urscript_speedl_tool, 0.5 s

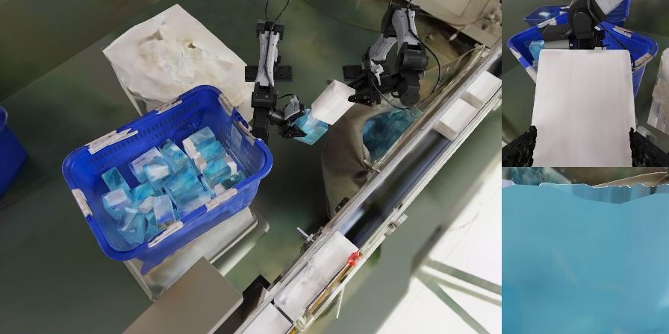R 196 1231 792, 88 45 -11, -4 -16 -99, 66. L 331 1050 811, -94 35 -2, 4 17 98, 54. Camera 1303, 0 89 46, 100 0 0

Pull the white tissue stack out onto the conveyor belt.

speedl(in_tool([-0.001, -0.001, 0.000, 0.00, 0.00, -0.01]), a=5) # right
rq_move(185) # right
speedl(in_tool([0.001, -0.005, -0.017, 0.07, 0.01, -0.01]), a=5) # left
rq_move(220) # left
